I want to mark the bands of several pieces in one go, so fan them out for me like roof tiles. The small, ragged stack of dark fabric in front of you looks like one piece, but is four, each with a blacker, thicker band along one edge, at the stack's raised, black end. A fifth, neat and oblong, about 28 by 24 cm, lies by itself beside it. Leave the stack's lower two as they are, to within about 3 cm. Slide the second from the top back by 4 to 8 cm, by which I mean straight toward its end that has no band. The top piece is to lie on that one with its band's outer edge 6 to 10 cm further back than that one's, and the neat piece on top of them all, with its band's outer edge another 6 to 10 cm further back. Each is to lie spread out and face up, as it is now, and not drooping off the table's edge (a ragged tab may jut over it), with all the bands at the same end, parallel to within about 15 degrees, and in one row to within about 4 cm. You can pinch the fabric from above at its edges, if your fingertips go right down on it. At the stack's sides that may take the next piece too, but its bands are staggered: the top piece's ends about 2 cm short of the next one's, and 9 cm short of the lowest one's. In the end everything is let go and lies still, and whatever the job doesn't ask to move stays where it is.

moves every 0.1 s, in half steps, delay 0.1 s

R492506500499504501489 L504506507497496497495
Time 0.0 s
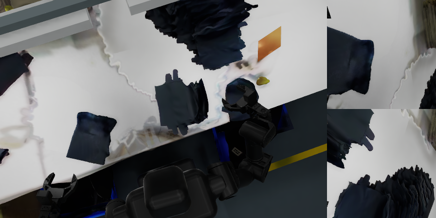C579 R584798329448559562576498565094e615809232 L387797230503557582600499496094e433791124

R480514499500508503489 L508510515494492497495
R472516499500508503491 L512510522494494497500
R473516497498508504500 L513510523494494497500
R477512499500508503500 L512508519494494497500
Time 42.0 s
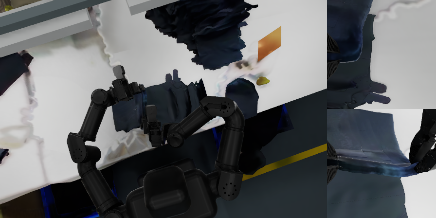C579 R482822298473585545596520519009e572741297 L476821337534591525586459530009e423767249

R525522501499500501492 L523522501
R524522500 L524522500
R525524501 L521524503500498500492
R523524501500502500492 L523524501
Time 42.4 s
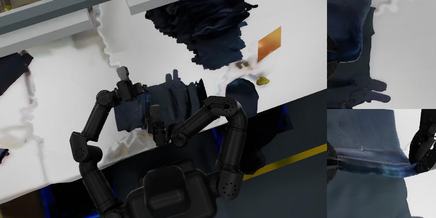C579 R486825299472585545596521519009e575742297 L480824338534590527586459530009e424769249

R523524501 L523524501501498499492
R523522501 L523524501
R523524501499502501492 L520524501
R523526501e526522499 L520524501500498500492e506500503
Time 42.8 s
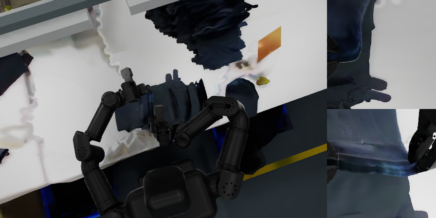C579 R490830299472585545596522518009e579745297 L485829338534590528585458530009e426771249

R523526501497502500492e527522497 L518526502e504502502
R521526500 L517526501501498501492
R518524502496500501492 L518526502
R523528501 L520526501
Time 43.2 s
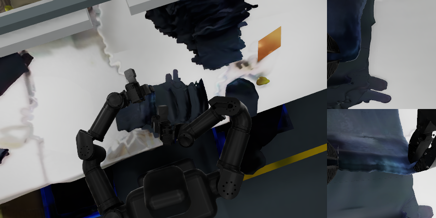C579 R493834300471585544596523518009e583747296 L488833339533590529585458531009e428772250

R524528503497502500492 L520524501503498500492
R521526503 L517526504
R520526501497502500492 L517526501
R518528502 L515526502501498501492
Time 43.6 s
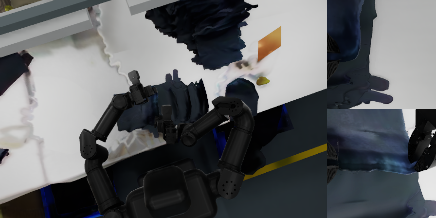C579 R497838300471586543596524516009e586750295 L492838339533589530585458531009e430775250

R518528502497502500492 L515526502
R518526500 L517524501501498499492e504502502
R517524501497502500492 L514522501e501500501
R514522501e517518495 L508520500501498501492
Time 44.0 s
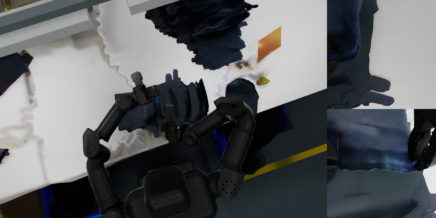C579 R500843301472586542596525515009e589752295 L495843340533589532585458531009e432776251

R513518502 L511516503
R511516501497502500492 L511516501503498500492
R508516500 L508516500
R508516500 L510514499
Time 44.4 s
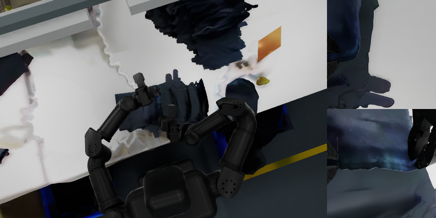C579 R502846301472587541596525513009e591754294 L497845340532589534585458531009e433777251

R508514500497500500492 L506512500
R507512499 L507512502
R506512500 L506512500503498500492
R506512500 L507510499
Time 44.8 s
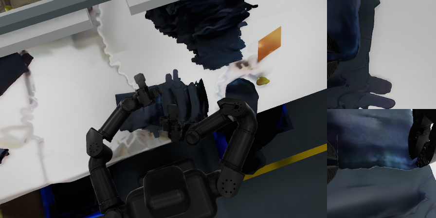C579 R504848302472587541596525513009e592755293 L498847341531588535585458531009e434778251

R504510499497500500492 L506508497
R503508500 L503508500
R503508500 L504510502
R504508499 L506510500
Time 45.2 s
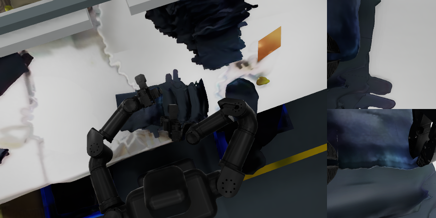C579 R505850302472587540596525512009e593755293 L499849341531588535585458532009e434778251

R504508499497500500492 L507508499503500500492e499496501
R504508499 L506508500e497496500
R503508500 L503506500
R503508500 L501506501
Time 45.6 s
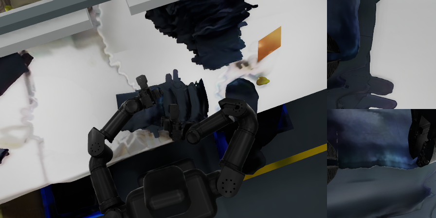C579 R505851302472588539596525512009e593755293 L500850341531588536585458531009e435778251

R503508500 L504508502
R503508500497500500492 L506508500
R501508499 L504506499501498499492
L503504500
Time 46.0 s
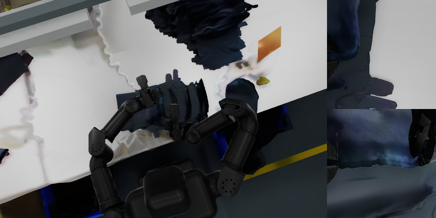C579 R506852302473588538596525511009e593756293 L500851341531588537585457531009e435779251

L501504499
hold
hold
hold
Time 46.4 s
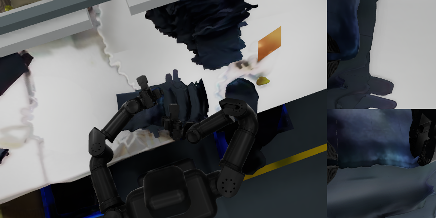C579 R506852302473588538596525511009e594756293 L501851341531588537585457531009e435779251

hold
hold
hold
hold
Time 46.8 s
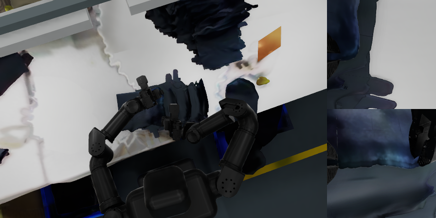C579 R506852302473588538596525511009e593756293 L500851341531588537585457531009e435779251

R500498500500500500516 L500500500500500500516
R500500500500500500516 L500500500500500500516
R501500501500500500512 L500500500500500500513
R504500502501502499505 L499500499499500501505
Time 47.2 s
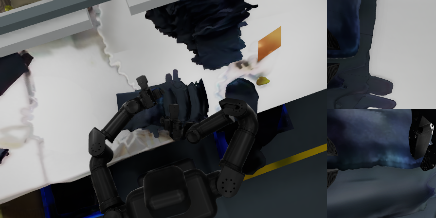C579 R505852301472588537596526512022e593756293 L501851341531587538584456531022e435779251

R504500502
hold
hold
hold
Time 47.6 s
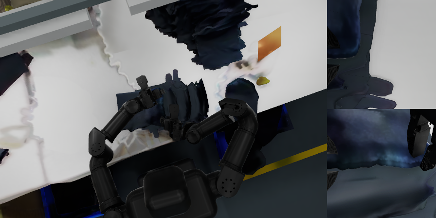C579 R506852301472588538596525511023e594756293 L501851341531588537584457532023e434779250

R504482496500500500508 L496482496500500500509
R508462490500500500508 L493462490500500500509
R519432488500500500520 L480430481501500499521
R528412483501500501517 L467410473503500500517
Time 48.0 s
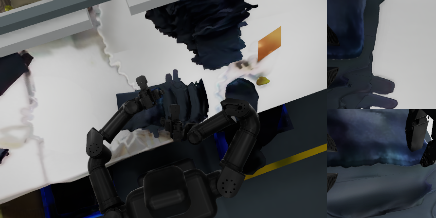C579 R509846299473589537596524511034e600753290 L499845338530588536585458532034e429777248

R546412483503500503523e595476447 L447414459503500500523
R565426479500500503516e614490424 L438428443503500497516
R547458490499500501512 L455458462501500499512
R517480498501500501506 L484482485501500499506
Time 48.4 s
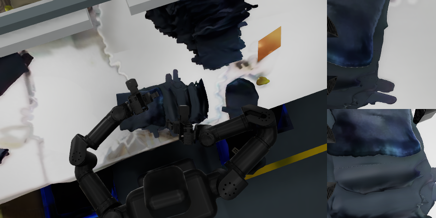C579 R519832296472589537596525512057e614749281 L487831329530588537585458532057e416774242

R508492500 L498492491
R508494500 L490494492
R507494502 L492494494
R507494502 L493494495
